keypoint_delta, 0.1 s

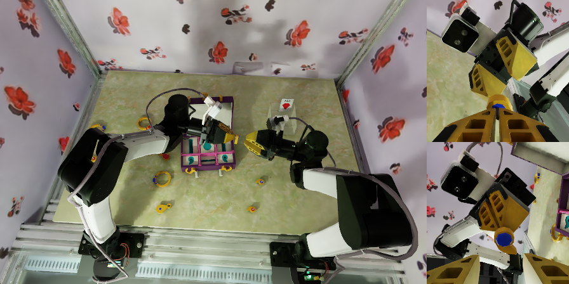R 116 589 319, -97 -3 24, 0 99 11, 32. L 62 591 334, 97 4 -25, -17 -59 -79, 2. Camera 784, 1 88 47, 100 -1 0

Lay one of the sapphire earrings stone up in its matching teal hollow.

R500500500500504500500496500 L500501500501504504500499496
